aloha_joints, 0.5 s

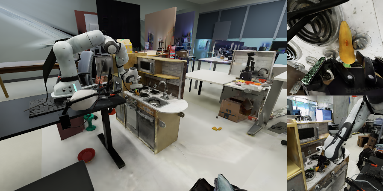R joints -15 71 20 -94 -18 179 -55, 681 101 23, 30 26 -92, -86 50 -14, 61. Camera -111 -1161 590, 53 76 -38, 82 -58 0
[-0.266, 1.237, 0.341, -1.646, -0.309, 3.125, -0.959, 0.69]

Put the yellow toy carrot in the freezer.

[-0.268, 1.233, 0.341, -1.656, -0.309, 3.131, -0.958, 0.23]
